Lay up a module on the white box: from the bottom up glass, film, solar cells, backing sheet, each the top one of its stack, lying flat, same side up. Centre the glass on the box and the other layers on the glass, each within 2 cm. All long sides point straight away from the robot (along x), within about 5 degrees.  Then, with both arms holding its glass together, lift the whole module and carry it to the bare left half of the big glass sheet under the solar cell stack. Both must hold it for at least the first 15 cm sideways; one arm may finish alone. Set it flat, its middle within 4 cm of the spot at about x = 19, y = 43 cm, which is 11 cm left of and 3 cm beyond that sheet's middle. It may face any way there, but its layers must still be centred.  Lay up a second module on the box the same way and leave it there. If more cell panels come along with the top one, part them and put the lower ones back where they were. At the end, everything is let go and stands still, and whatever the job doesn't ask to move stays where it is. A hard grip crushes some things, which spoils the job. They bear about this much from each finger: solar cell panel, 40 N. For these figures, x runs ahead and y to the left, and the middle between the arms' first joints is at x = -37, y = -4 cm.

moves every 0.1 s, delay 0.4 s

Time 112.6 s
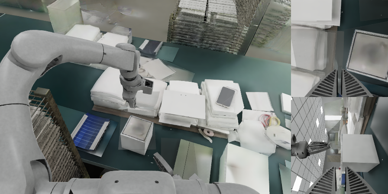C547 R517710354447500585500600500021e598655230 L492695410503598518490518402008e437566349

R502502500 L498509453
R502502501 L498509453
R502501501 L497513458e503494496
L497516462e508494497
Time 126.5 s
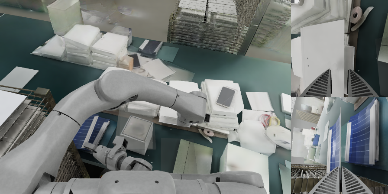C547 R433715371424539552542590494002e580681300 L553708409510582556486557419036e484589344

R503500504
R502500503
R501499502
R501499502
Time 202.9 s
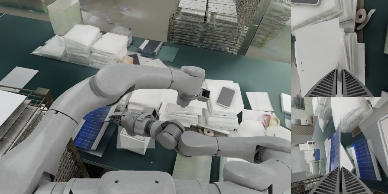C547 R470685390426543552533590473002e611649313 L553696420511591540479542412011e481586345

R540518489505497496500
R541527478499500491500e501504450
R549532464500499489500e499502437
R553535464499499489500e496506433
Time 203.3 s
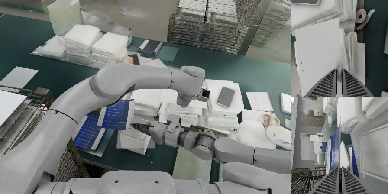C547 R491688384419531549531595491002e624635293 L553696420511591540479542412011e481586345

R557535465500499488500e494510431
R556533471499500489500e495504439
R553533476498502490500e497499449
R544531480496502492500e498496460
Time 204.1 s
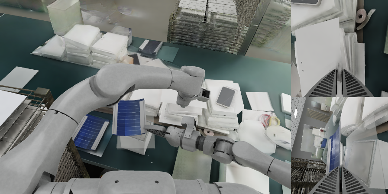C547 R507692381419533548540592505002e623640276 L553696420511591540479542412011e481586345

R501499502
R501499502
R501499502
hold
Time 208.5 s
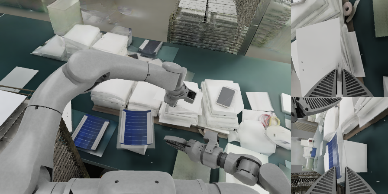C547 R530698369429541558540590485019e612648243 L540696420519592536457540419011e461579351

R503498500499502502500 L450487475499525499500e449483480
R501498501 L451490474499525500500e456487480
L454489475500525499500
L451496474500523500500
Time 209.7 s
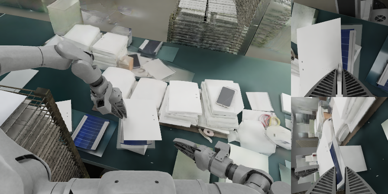C547 R538696366435538565526592472019e606645231 L478692394537593502407537496011e405569339

hold
hold
hold
hold
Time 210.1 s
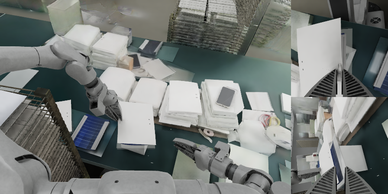C547 R538696366435538566526593472019e605646231 L474694393537593499407537499011e404570339

hold
hold
hold
L500505501500501500500
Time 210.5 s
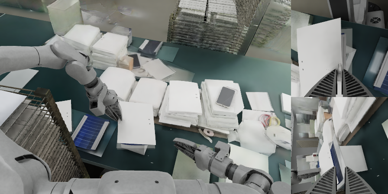C547 R538696366435538565526592472019e605646231 L474693393537593499407537500011e404570340

L500509503500502500500
L501518503499503500500
L502525502499503500500
L501524499
L501518497
L501509500500500500514
L500504501500499500511
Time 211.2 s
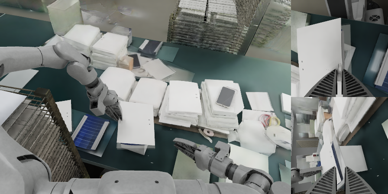C547 R538696366435538565526592472019e605646231 L474697395537593499407537503011e406572342

L501502501500499500507
hold
hold
hold
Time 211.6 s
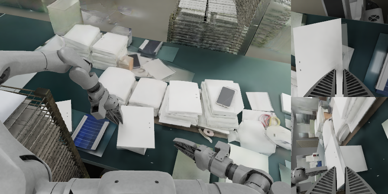C547 R538696366435538565526592472019e605646231 L474703394537593498407537504021e407575344

L495499499
L489497499
L487488499
L488479501
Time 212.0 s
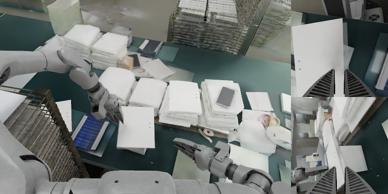C547 R538696366435538565526592472019e605646231 L474703395537593498407537504021e406575344

L492473502
L494471502
L495470505
L495471507
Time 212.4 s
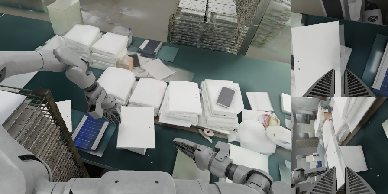C547 R538696366435538565526592472019e605646231 L471700394537593498407537503021e405574342

L495472509
L496473510
L496473511
L497473512
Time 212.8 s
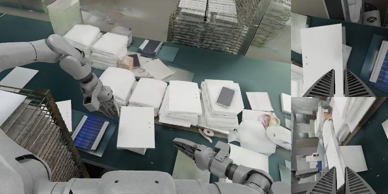C547 R538696366435538565526592472019e605646231 L469688396537593498407537503021e405569339

L498477510
L498481508
L499489504
L500495501
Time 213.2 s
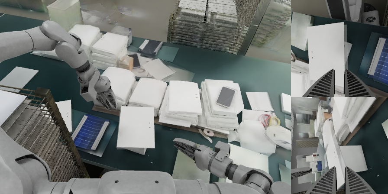C547 R538696366435538565526592472019e605646231 L467678400537593498407537503021e408566339

L501497499
L501497499
L501497499
hold
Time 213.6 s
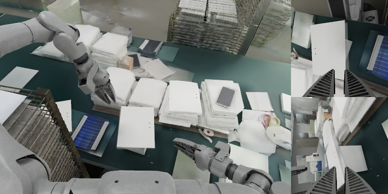C547 R538696366435538565526592472019e605646231 L466674402536593498407536503021e410564340

hold
hold
hold
hold
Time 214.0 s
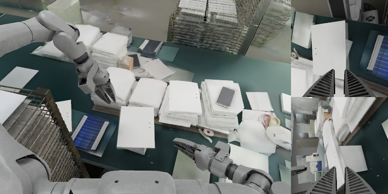C547 R538696366435538565526592472019e605646231 L466673402537593498407537503021e410564339

hold
hold
hold
hold
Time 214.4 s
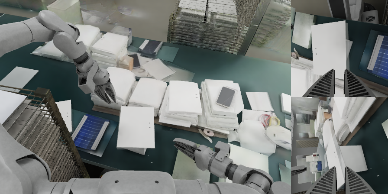C547 R538696366435538565526592472019e605646231 L466673402537593498407537503021e410564339

hold
hold
hold
hold
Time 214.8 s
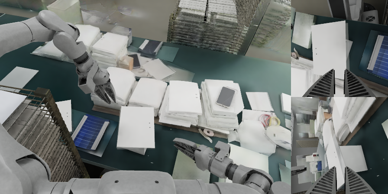C547 R538696366435538565526592472019e605646231 L466673402537593498407537503021e410564339

hold
hold
hold
hold
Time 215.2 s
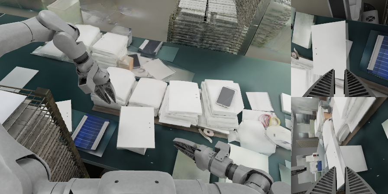C547 R538696366435538565526592472019e605646231 L466673402537593498407537503021e410564339

done
